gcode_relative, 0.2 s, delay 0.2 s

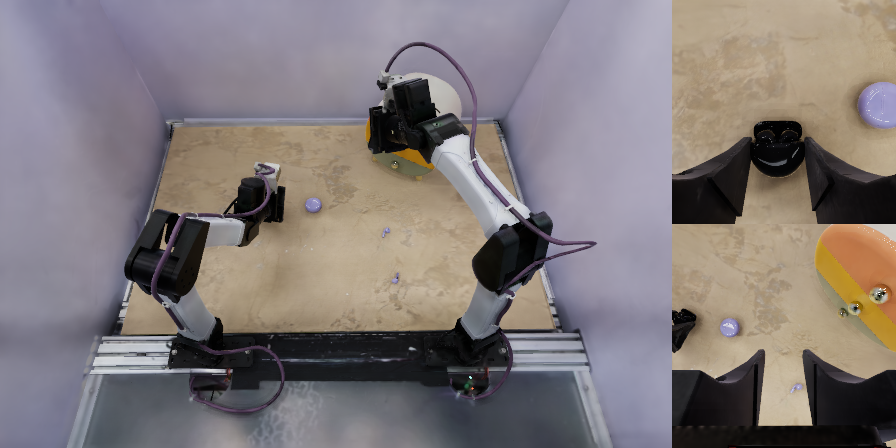R 443 -98 267, 69 32 -65, 32 -94 -13, 37. L 406 190 39, 80 -17 -58, -20 -98 0, 49. Camera -166 9 950, 49 0 -87, 0 -100 0

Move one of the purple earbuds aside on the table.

T1 G91 G1 X0.0 Y-0.6 Z-0.2 A0.0 B0.0 C0.0 S37.6
T2 G91 G1 X-2.4 Y0.5 Z-2.4 A0.4 B1.3 C0.0 S6.2
